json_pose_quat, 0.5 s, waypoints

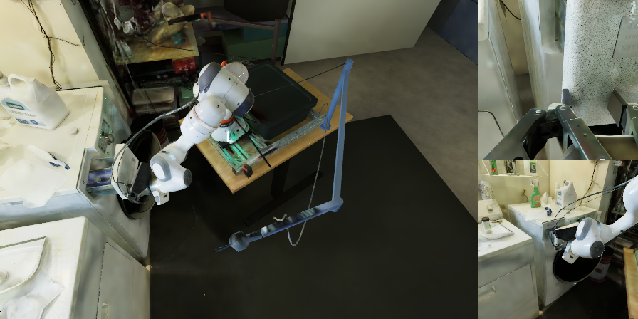R 582 113 -98, 70 -57 -44, -63 -78 1, 43. Camera 497 911 965, -33 -50 -80, -83 56 0
{"arm": {"position": [0.582, 0.113, -0.098], "rotation": [0.180, 0.800, -0.282, 0.498], "gripper": 0.043}}

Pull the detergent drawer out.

{"arm": {"position": [0.574, 0.116, -0.098], "rotation": [0.181, 0.793, -0.281, 0.510], "gripper": 0.003}}
